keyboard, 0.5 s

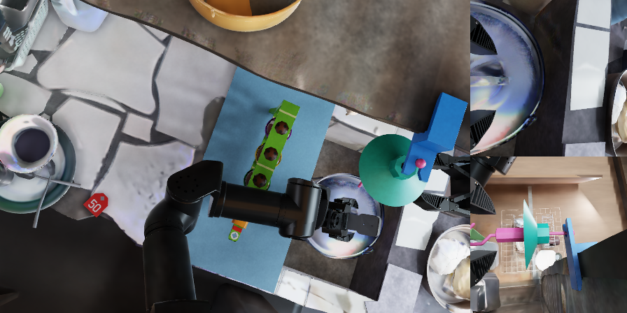R 375 658 55, -97 -23 9, 8 5 100, 42. L 466 1171 -17, 64 76 -4, -16 8 -98, 66. Camera 1380, 12 98 13, 99 -12 0

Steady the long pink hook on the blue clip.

R> a10 r1 w3 i1 q2 j1 L> s1
